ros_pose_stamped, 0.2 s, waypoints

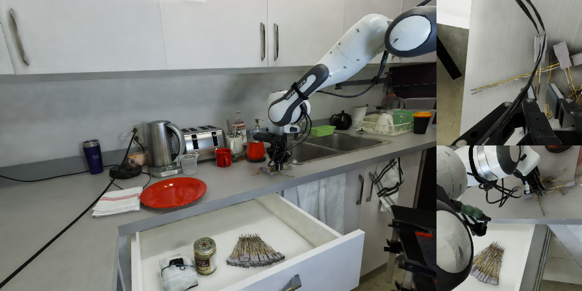R 616 -216 26, -1 0 -100, 90 -44 0, 21. Camera 368 707 383, 51 -83 -24, -86 -51 -7
pose: {position: {x: 0.6158, y: -0.2165, z: 0.0261}, orientation: {x: -0.849, y: -0.528, z: 0.003, w: 0.000}}
gripper: {position: 0.0209}

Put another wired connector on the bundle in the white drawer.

pose: {position: {x: 0.6138, y: -0.2156, z: 0.0290}, orientation: {x: -0.850, y: -0.527, z: 0.003, w: 0.000}}
gripper: {position: 0.0218}
